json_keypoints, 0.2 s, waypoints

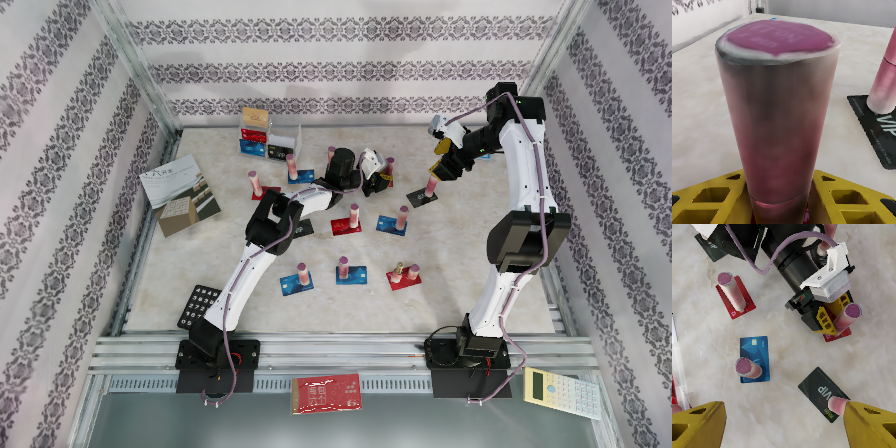R 397 -229 257, 21 61 -76, 95 -33 0, 58. L 528 -145 31, 33 -91 -26, -94 -34 0, 24. Camera -174 0 957, 50 1 -87, 0 -100 -2
{"right": {"points": [372.1, -302.5, 348.1, 360.2, -216.4, 256.7, 433.8, -241.7, 256.4]}, "left": {"points": [488.9, -36.0, 61.9, 507.4, -152.5, 30.5, 548.9, -137.5, 30.5]}}

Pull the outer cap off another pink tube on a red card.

{"right": {"points": [385.8, -281.8, 333.4, 376.3, -196.8, 240.7, 449.3, -224.1, 240.9]}, "left": {"points": [482.5, -34.1, 101.0, 502.1, -147.9, 66.9, 521.4, -142.7, 66.6]}}
